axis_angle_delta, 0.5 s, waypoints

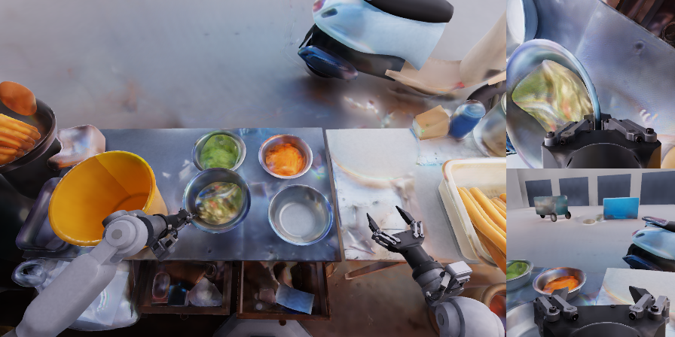R 419 -339 274, 93 24 -28, 24 -97 -2, 90. L 450 230 137, 46 -31 -83, -47 71 -52, 10. Camera 153 1 974, 50 4 -86, 1 -100 -3

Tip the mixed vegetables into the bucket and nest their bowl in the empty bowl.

left position: 0.3 -0.1 0.5; rotation: -0.23 -0.97 0.05 0.7; gripper: 0.0
